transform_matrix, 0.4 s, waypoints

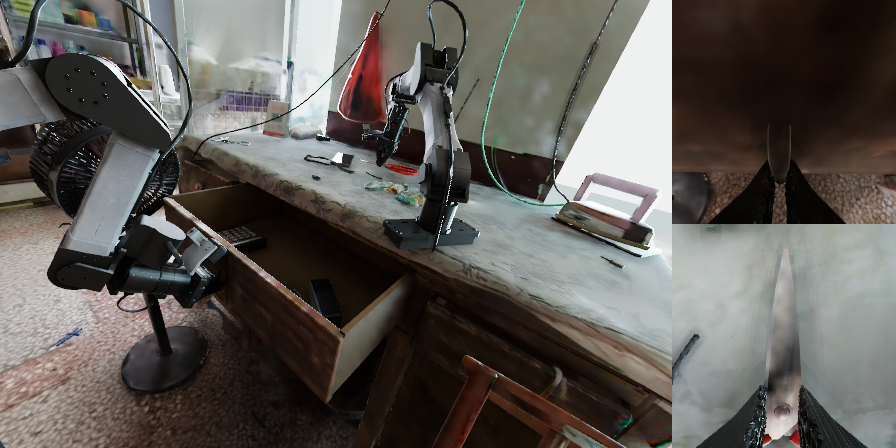R 472 -524 283, 7 14 -99, 76 -65 -4, 21. L 124 15 76, 43 -70 -57, -85 -52 0, 9. Camera -391 -21 498, 82 -35 -44, -32 -94 15
right matrix: 0.646 0.760 0.070 0.472 0.748 -0.649 0.140 -0.524 0.152 -0.038 -0.988 0.283; gripper: 0.021
left matrix: 0.292 -0.855 0.429 0.124 -0.484 -0.519 -0.705 0.015 0.825 -0.002 -0.565 0.076; gripper: 0.009

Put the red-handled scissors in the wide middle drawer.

right matrix: 0.636 0.766 0.099 0.475 0.754 -0.643 0.132 -0.525 0.165 -0.010 -0.986 0.296; gripper: 0.000
left matrix: 0.284 -0.863 0.418 0.124 -0.487 -0.505 -0.713 0.015 0.826 -0.001 -0.563 0.076; gripper: 0.000
